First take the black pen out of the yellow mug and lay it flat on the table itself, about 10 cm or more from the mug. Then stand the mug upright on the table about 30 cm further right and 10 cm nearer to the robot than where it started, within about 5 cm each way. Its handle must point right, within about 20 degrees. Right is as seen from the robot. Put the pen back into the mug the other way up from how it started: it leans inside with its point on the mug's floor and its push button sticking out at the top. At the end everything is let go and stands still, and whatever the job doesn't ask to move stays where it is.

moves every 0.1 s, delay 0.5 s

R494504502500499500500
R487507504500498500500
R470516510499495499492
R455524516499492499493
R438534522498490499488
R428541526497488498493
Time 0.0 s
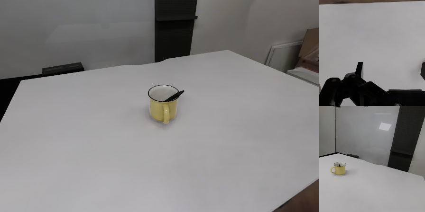C537 R603480319497599514408503462088e624406190

R422545528496488498485
R420546530495488498491
R420544533495488498485
R420543536495487498493
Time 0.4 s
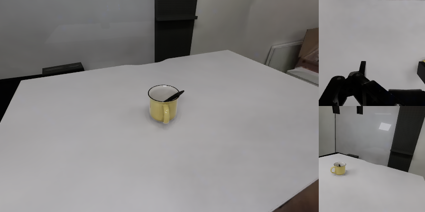C537 R595484321497599514410503456080e624403195

R419543538496487497487
R418544538496487497493
R416544538496486498487
R416545538495486498493
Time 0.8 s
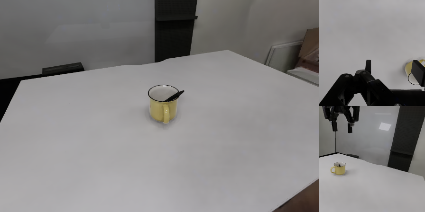C537 R570499327496599511419503442065e617396215

R416545539495485498488
R415546539496485499493
R417547539496486499487
R420549537496487499492
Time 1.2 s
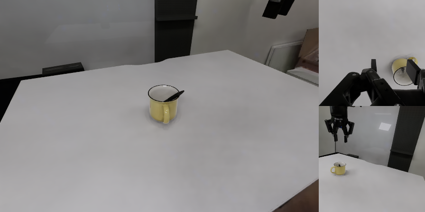C537 R547512334498600507427504432049e604394237

R431547533497490499492
R441544529497492500500
R459534523498494500500
R472524518499496500500
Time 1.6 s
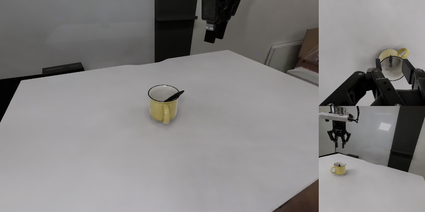C537 R525524342500600504438503422036e588400256

R483512513
R490503510
R493497507
R495496505
